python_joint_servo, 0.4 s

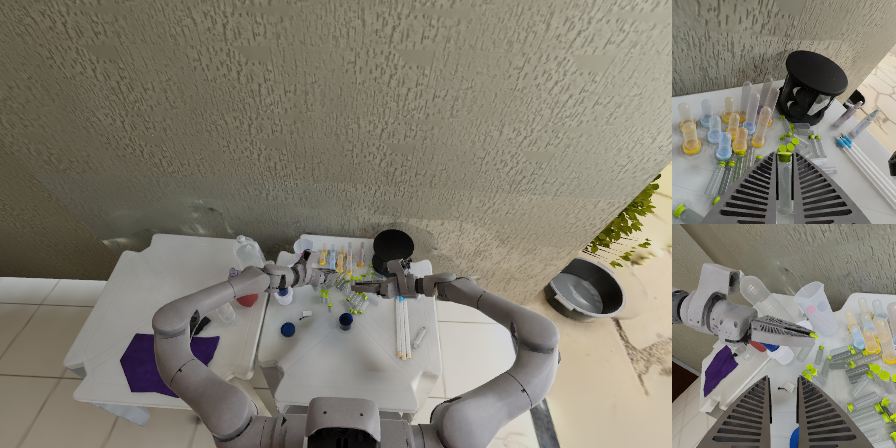R joints 52 -62 -131 -98 105 -14 35, 536 -39 226, 21 87 -45, 69 -46 -56, 31. L joints -39 60 110 -104 -104 22 2, 623 51 178, 47 -60 -65, -57 -77 29, 16. Camera -72 -3 1317, 64 4 -76, 4 -100 -2
right.servo_j([0.904, -1.079, -2.280, -1.712, 1.833, -0.241, 0.617])
right.gripper.move(0.031)
left.servo_j([-0.685, 1.054, 1.914, -1.812, -1.813, 0.378, 0.031])
left.gripper.move(0.016)

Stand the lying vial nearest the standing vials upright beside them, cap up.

right.servo_j([0.775, -0.836, -2.222, -1.404, 1.770, -0.168, 0.839])
right.gripper.move(0.033)
left.servo_j([-0.522, 1.190, 1.873, -1.802, -1.587, 0.093, -0.293])
left.gripper.move(0.013)
